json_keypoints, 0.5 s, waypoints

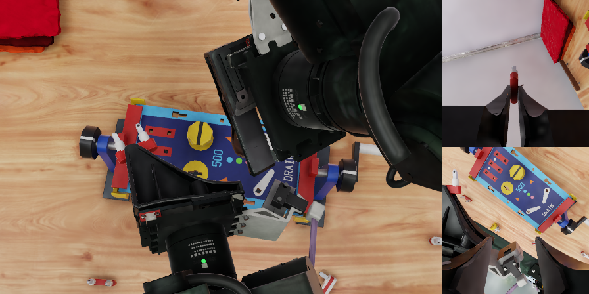R 274 -39 331, 32 39 -86, 50 -84 -20, 54. L 254 81 281, 94 24 -22, -26 11 -96, 8. Camera 148 -1 755, 24 0 -97, 0 -100 0
{"right": {"points": [236.3, -86.1, 434.1, 255.7, -7.4, 338.1, 292.7, -70.1, 323.0]}, "left": {"points": [140.8, 52.7, 308.1, 250.5, 83.0, 267.5, 257.8, 79.9, 294.8]}}

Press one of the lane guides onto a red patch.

{"right": {"points": [236.7, -85.3, 433.5, 256.2, -6.3, 337.7, 293.7, -69.9, 322.4]}, "left": {"points": [143.6, 51.6, 306.0, 253.7, 82.1, 268.0, 259.2, 79.5, 287.1]}}
